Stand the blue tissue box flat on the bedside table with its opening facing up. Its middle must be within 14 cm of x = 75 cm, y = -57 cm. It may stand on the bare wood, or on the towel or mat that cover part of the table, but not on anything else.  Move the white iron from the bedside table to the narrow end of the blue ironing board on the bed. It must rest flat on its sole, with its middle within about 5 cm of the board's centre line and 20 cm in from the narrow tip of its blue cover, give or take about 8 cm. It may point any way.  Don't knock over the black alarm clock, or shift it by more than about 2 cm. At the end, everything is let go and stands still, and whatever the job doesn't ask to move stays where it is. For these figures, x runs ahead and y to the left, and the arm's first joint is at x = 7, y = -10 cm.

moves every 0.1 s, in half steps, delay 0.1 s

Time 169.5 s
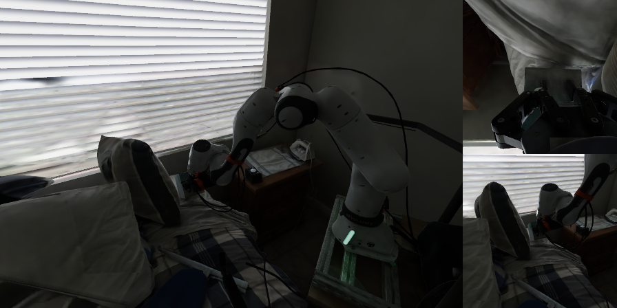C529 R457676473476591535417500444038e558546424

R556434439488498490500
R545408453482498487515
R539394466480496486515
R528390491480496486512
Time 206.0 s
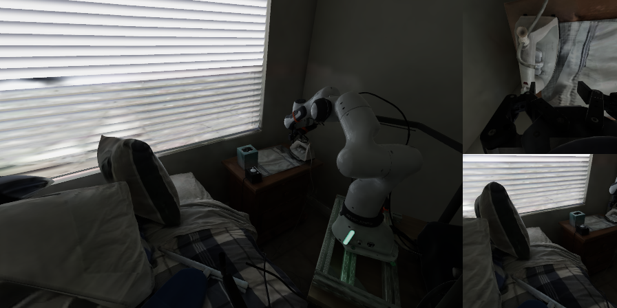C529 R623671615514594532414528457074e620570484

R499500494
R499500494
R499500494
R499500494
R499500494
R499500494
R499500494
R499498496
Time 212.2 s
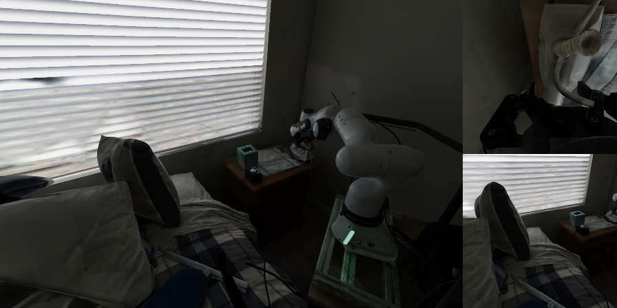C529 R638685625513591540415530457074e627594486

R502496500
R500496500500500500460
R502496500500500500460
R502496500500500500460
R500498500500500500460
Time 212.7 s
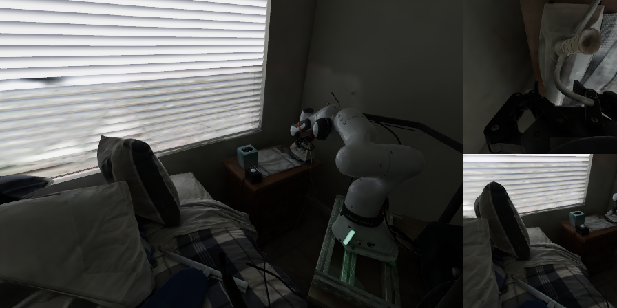C529 R638684625513591540415530457053e627594486

R500500500500500500460
R498502498500500500460
R498502498500500500460
R498502498500500500460
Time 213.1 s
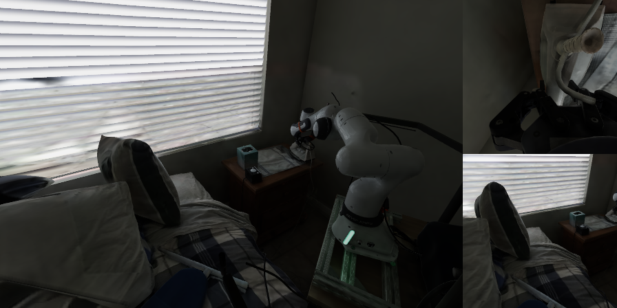C529 R638684625513591540415531458045e627593486

hold
hold
hold
hold
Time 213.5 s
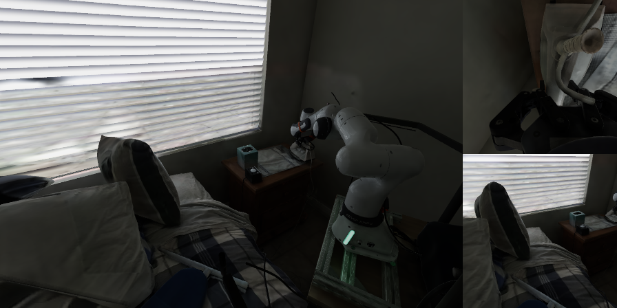C529 R638684625513591540415531458045e627593486

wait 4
R492490497
R487478494
R468472484
R451466479
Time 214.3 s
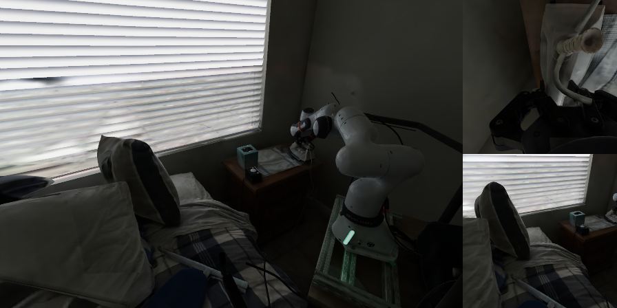C529 R636684624512591540415530457045e626589486

R436464472
R427462468
R425458466
R428454462
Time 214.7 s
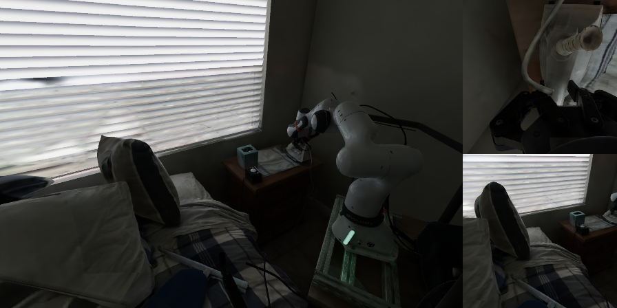C529 R627684620512591539415529456044e622582486

R437446458
R444436453
R455422449
R463410446505502497490
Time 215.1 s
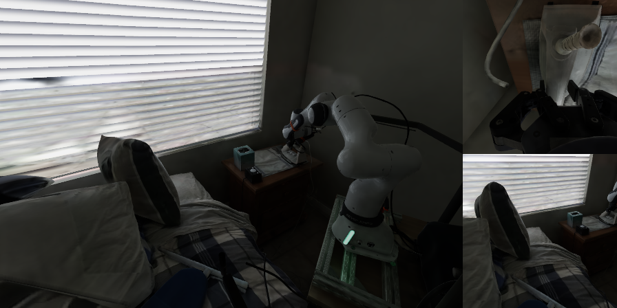C529 R616683610512592537415529456044e616570483

R467398445507500497490
R469392446507500497490
R480402466509500498490
R488416486508500499490
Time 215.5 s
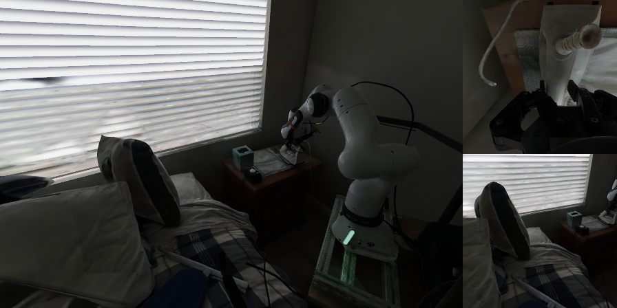C529 R612677602512592536415529456044e613561480

R497430506508500499490
R503440519511500498490
R501446529511498498490
R498446532513498498490
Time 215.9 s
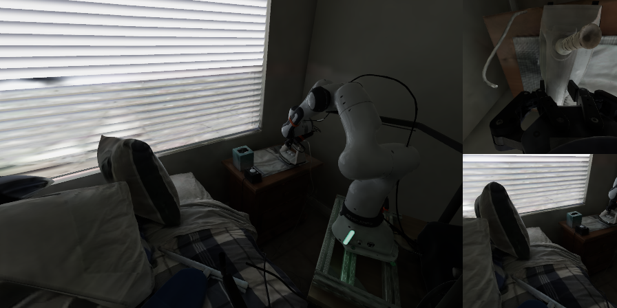C529 R612674599513592537415529457044e612555478

R497450530510498500490
R496462522506500499490
R499480514
R501496506
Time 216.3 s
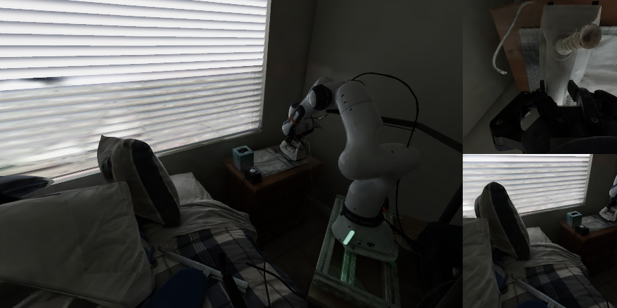C529 R611667602513591541415531458044e612553477

R502508502
R502512500
R502512500
R502510502
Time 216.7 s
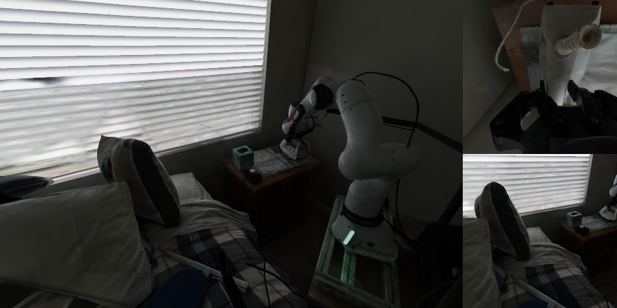C529 R611668602513591540415531458044e612553477

R499508504
R499506506
R499502506
R499500508
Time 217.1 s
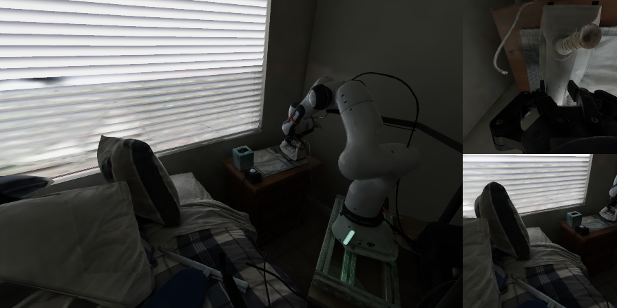C529 R612669602513591539415531458044e612553477

R499498508
R499498506
hold
hold
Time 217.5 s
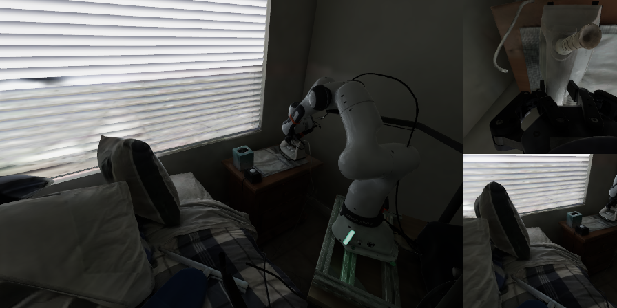C529 R611669603513591540415531458044e612554477

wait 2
R484488477
R470474456
R455462433
R447450413
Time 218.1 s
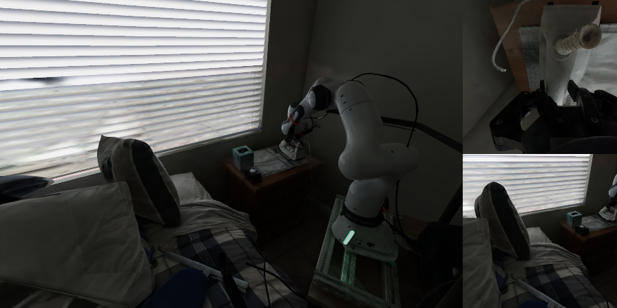C529 R609668601513591540415531458044e611552476

R443440400
R449436393
R454438388500498502490
R456442384500496502490
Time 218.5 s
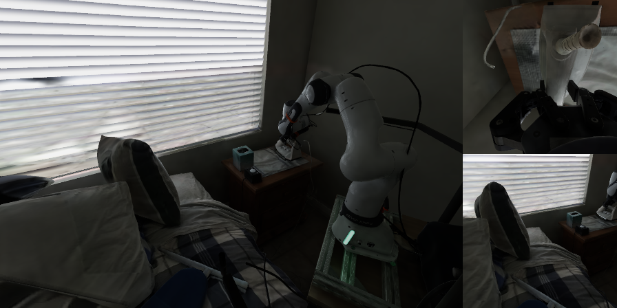C529 R599662592514591540415531458044e606544470

R458446384500494502490
R459450383502492502490
R459452383502490502490
R459452383502488502490
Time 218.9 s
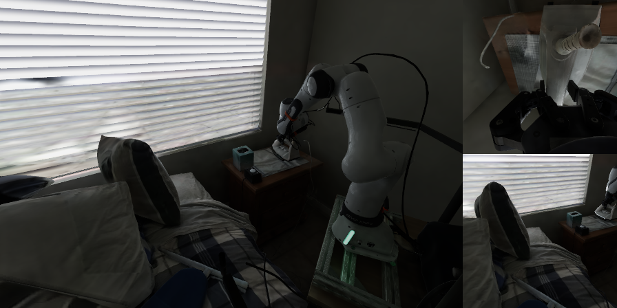C529 R592657580513591540417532455044e603535462

R459454381499486504490
R459456381499484504490
R459458381501482504490
R459460381501480504490
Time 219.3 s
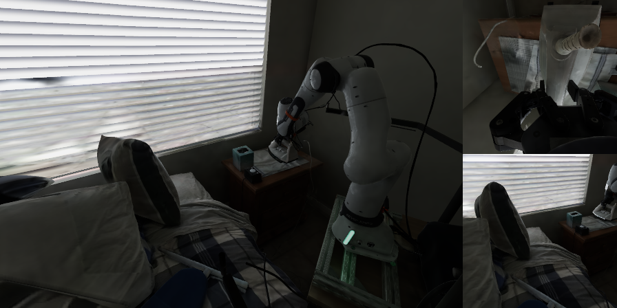C529 R585653568511591541420532449044e602528453

R459462379501480504490
R459462381501480506490
R459462381501478506490
R457460380501478506490
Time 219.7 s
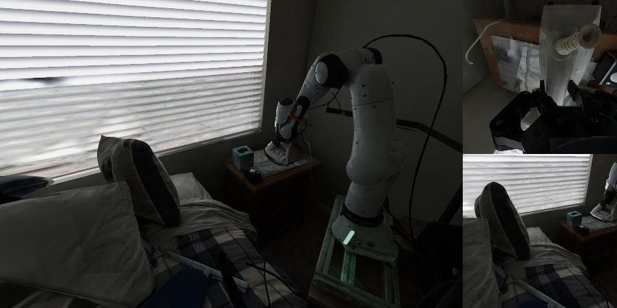C529 R578651554507591542426533442044e603522445

R457460382501478506490
R457462382499476506490
R454462384499474506490
R454464384501474508490
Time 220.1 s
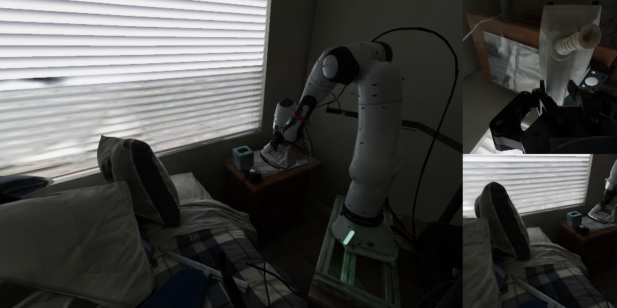C529 R572649541503591542433533434044e605517438

R454464386501472508490
R454464384501472508490
R454466386501472508490
R452466385501470508490
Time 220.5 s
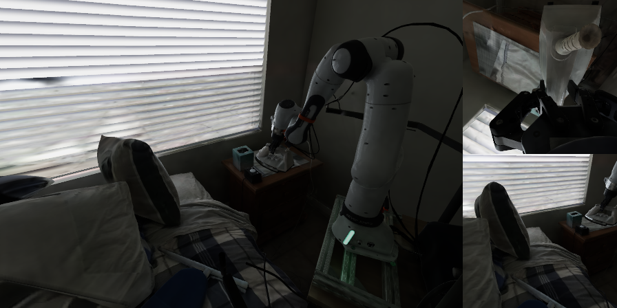C529 R565647528498591542442533425044e609513431

R450466385501468508490
R450466387499468508490
R448468387499466508490
R446468386501464508490
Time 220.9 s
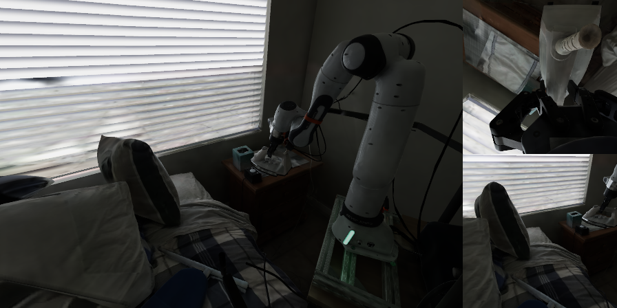C529 R557645514491591540454532417044e613511425

R446468386501460506490
R448470387501458506490
R447470389501458506490
R449470389501456506490
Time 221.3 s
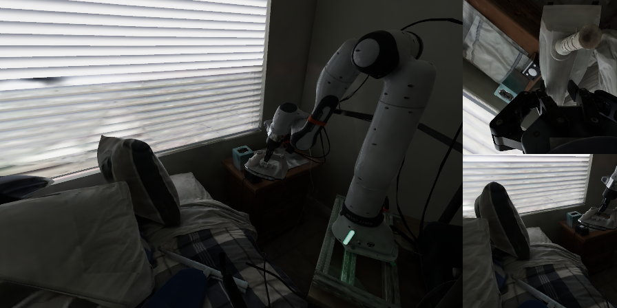C529 R549644500484591537468531410044e616509421

R449470391501456506490
R449472391501454506490
R451472393501456506490
R449472393501456508490
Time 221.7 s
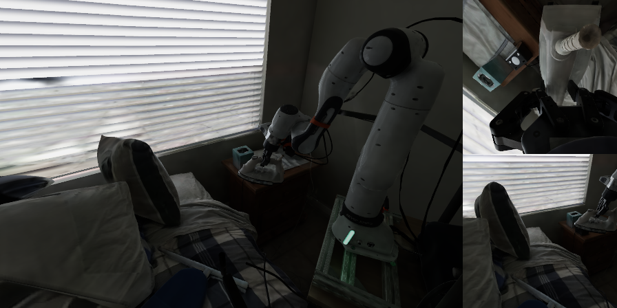C529 R543644489478592534485531406044e618509418

R449474393501456508490
R452474398501458508490
R452474396499458508490
R450474395499458508490
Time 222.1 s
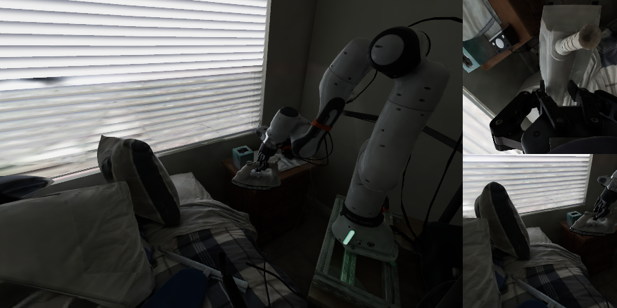C529 R536644477472592529503531405044e620508416

R451472399499460508490
R452472398498458510490
R454474398498458510490
R457474403498458510490
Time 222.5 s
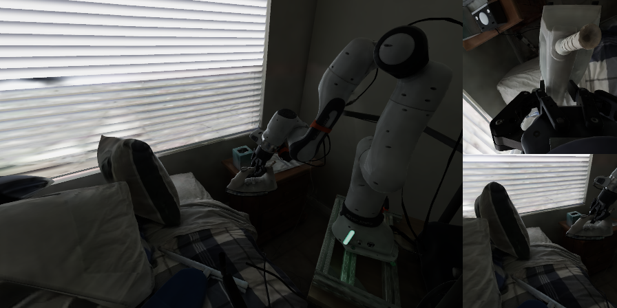C529 R528643464468592523521530407044e620508415

R457474403498458510490
R455474400498458510490
R457474405498460510490
R455474402498458510490
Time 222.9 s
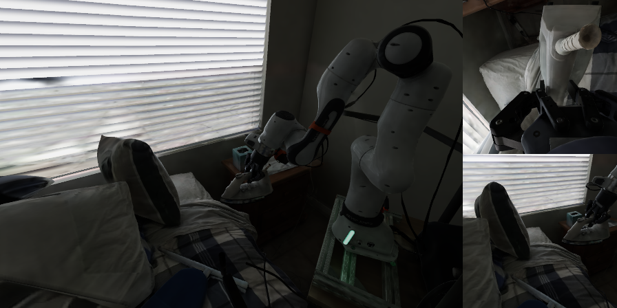C529 R520643450464592516540530414044e620508415

R453476402496458509490
R455474404496458509490
R451474403496460509490
R448474405496460509490
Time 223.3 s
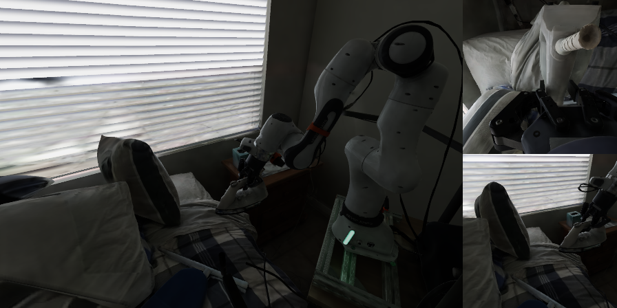C529 R515643438462592509554530421044e619509416

R446474407496460509490
R444474406496460509490
R444476406496462509490
R446478409497464508490
